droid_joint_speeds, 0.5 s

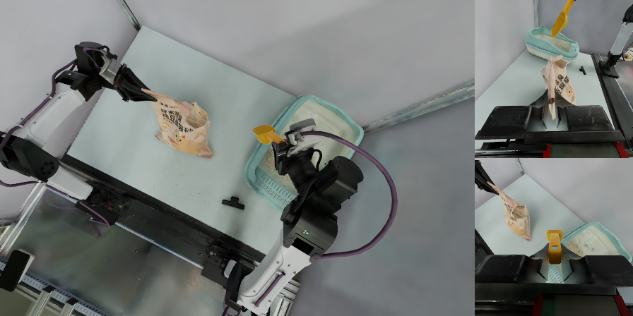R joints -5 109 135 -64 -44 -27, 451 -233 390, 62 65 -45, 72 -70 -2, 21. L joints 8 113 91 -23 85 36, 447 206 248, 21 -98 -5, -97 -21 15, 10. Camera 313 -176 907, 11 4 -99, 44 -90 1

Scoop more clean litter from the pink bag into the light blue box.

[0.21, -0.36, -0.68, 0.44, -0.35, -0.10, 1.00, -0.04, -0.35, -0.28, -0.45, -0.03, 0.82, 1.00]
